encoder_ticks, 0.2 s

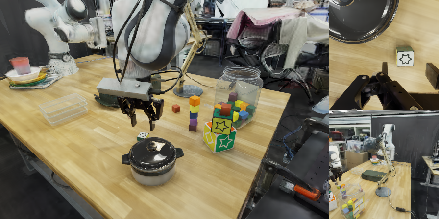R joints 23 38 2 -115 -5 153 90, 543 245 69, 0 -2 -100, 89 46 -1, 59. Camera 116 518 405, 66 -56 -49, -66 -75 -3
2305,2484,2068,744,1993,3786,3068,59

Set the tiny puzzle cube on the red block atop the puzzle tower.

2296,2502,2077,756,1994,3795,3049,60
